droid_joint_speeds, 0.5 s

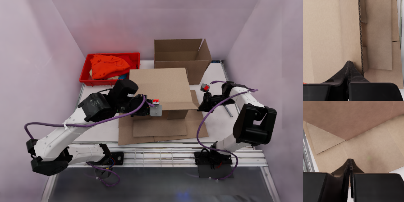R joints -14 92 60 -65 -55 -76, 262 -244 106, 12 81 -57, 89 -35 -30, 0. L joints -54 68 84 -59 8 45, 178 60 301, 31 -68 -67, -89 3 -45, 0. Camera -122 25 855, 51 2 -86, 0 -100 -2

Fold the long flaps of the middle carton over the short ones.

[0.07, 0.28, 0.32, -0.09, 0.04, 0.45, 1.00, -0.41, -0.35, -0.77, 0.50, -0.46, -0.08, 1.00]
